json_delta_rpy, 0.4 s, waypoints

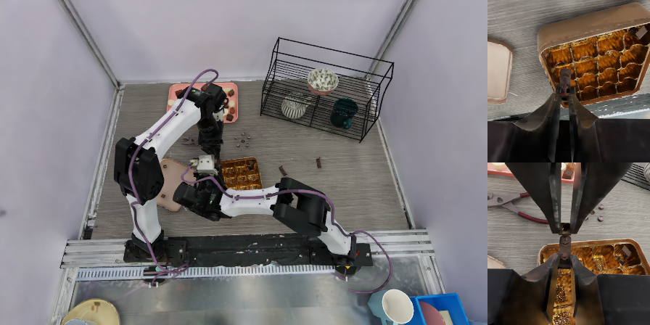R 268 109 109, 98 -8 -20, -4 -98 17, 14. L 306 112 137, 2 -14 -99, -4 -99 14, 12. Camera -133 0 939, 45 2 -89, 2 -100 -1

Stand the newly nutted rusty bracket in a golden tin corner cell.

{"right": {"position": {"x": -0.3, "y": 0.0, "z": -1.1}, "rotation": {"roll": -0.1, "pitch": 0.2, "yaw": 0.2}, "grip": 0.00}, "left": {"position": {"x": -1.5, "y": 1.1, "z": -1.0}, "rotation": {"roll": -0.4, "pitch": 0.6, "yaw": 3.7}, "grip": 0.00}}
